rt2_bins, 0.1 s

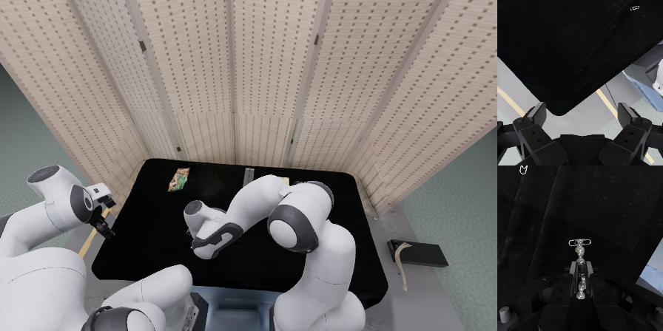R 242 159 60, -13 -7 -99, -88 -44 15, 10. L 210 509 315, -1 1 -100, -62 -78 0, 85. Camera -74 -38 1067, 65 3 -76, 7 -100 2

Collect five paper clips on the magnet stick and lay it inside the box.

0 124 142 127 128 129 147 254 128 128 128 128 128 128 0
